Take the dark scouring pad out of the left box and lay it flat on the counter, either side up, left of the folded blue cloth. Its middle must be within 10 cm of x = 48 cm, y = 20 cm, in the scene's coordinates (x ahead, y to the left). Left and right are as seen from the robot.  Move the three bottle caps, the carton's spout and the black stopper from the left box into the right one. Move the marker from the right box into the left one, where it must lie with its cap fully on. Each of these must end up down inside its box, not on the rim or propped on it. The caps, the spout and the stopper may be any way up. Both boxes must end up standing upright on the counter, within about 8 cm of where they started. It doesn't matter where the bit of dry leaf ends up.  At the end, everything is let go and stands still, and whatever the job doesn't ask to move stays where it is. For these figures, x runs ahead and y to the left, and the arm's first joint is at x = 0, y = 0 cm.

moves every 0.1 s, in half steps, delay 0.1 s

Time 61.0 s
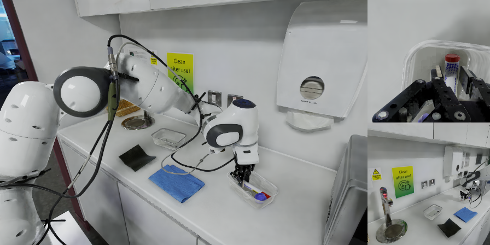C525 R557638403513599511577484562030e442531366

R506506503
R508504503
R508502503
R506500503
R504500501
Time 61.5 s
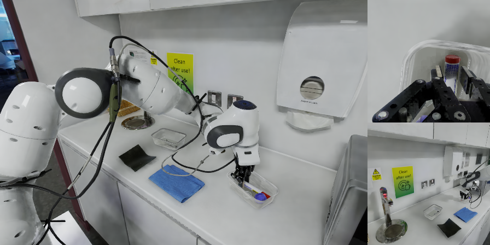C525 R558638404512599511575483564030e443531366

hold
hold
R498498500500500500470
R498498500500500500470
R498498500500500500473
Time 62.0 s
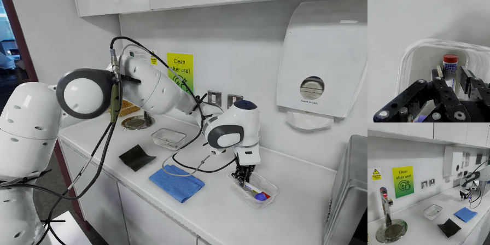C525 R558638404513599511575483564023e443532366

R498500500500500500482
R498500500500500500483
R498498500500500500483
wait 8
R498464500
R498428500
R494396501
R488378498500498502490
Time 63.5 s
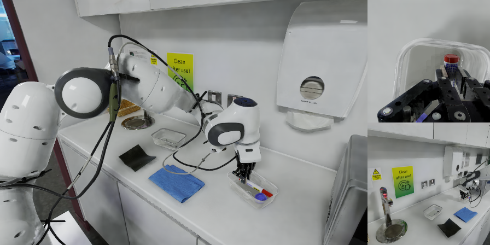C525 R559634405514598513575481564017e442530365

R470388510497496504490
R454406524495494503490
R440440540495494503490
R430464551494496501490
R424486554494496501490
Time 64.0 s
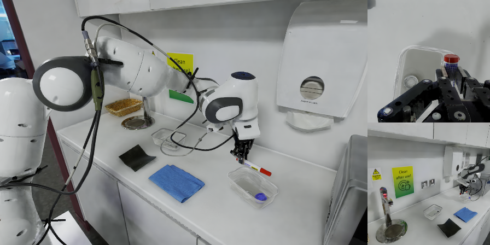C525 R555616411514598516571479567017e436525362

R420498554494498501490
R420500552496498501490
R424500552
R426498552498498498490
R428498553
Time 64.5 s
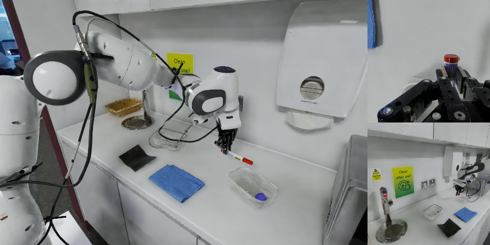C525 R542615425511598516568481571017e430522363

R428498553499498496490
R428498553
R430500553499498496490
R430500553
R432500553499498496490
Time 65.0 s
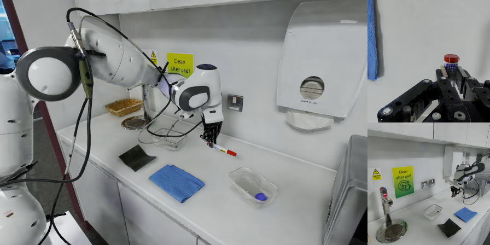C525 R529614438511598517565480573017e425520364

R432500555
R432498555499498496490
R434498555
R434498555499498496490
R436500554
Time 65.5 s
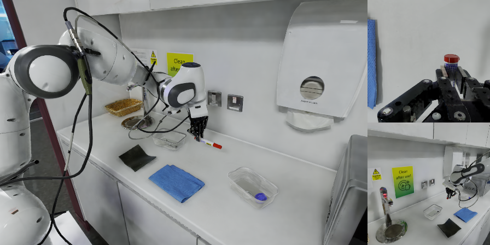C525 R517614451511598518562479576017e421519365

R436500554499498496490
R436500556499498496490
R438500556499498494490
R438500556499498494490
R439500558
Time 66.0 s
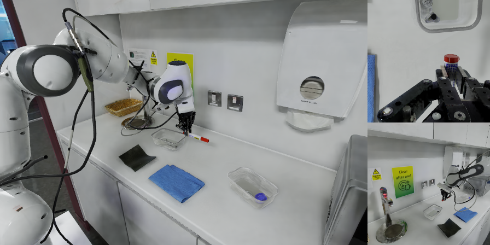C525 R504614464511598519559478578017e418519368

R441500559499498496490
R443500561
R447498563499498494490
R448500568499498494490
R450502572499498494490
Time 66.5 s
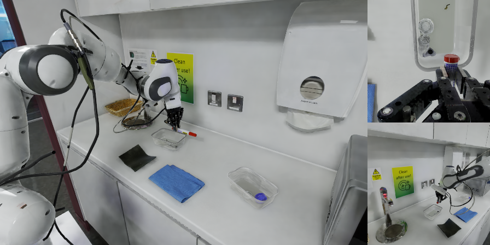C525 R490614476510597521555477580017e415519370

R451508574499500494490
R453510574499500494490
R455522575499498494490
R458532573499498494490
R469554564499498494490
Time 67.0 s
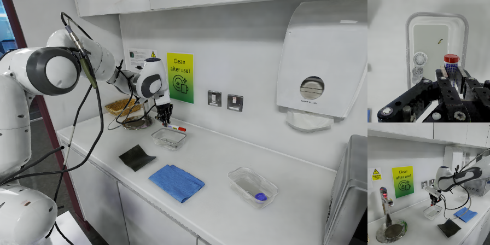C525 R478614488510597522551476582017e413521374

R478572554499498494490
R495582538499500494490
R507580523499502494490
R512572514499502494490
R511548510
